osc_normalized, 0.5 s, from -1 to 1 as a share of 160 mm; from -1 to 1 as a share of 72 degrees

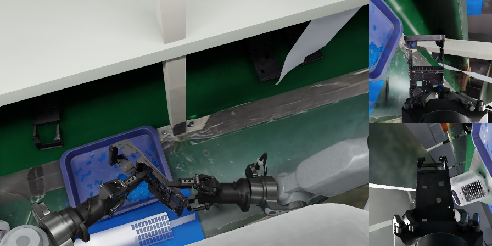R 241 -6 214, 26 94 19, -32 28 -91, 77. L 293 30 241, 37 -85 -38, 31 -28 91, 7. Camera 117 -10 1092, 30 -9 -95, -30 -95 0

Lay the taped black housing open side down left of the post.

[0.000, 0.000, 0.000, -0.003, 0.000, -0.001, -0.24, 0.033, -0.069, -0.021, 0.000, 0.000, 0.000, 0.89]
